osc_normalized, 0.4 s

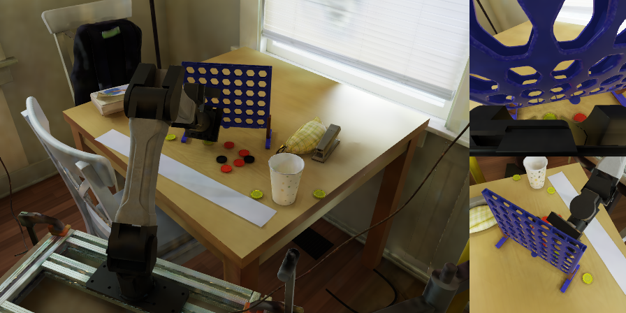R 568 110 15, 82 6 -57, 7 -100 -1, 52. Camera -405 -364 726, 75 30 -59, 37 -93 0

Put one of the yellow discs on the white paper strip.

[0.003, 0.005, 0.002, 0.000, 0.000, 0.000, -0.43]
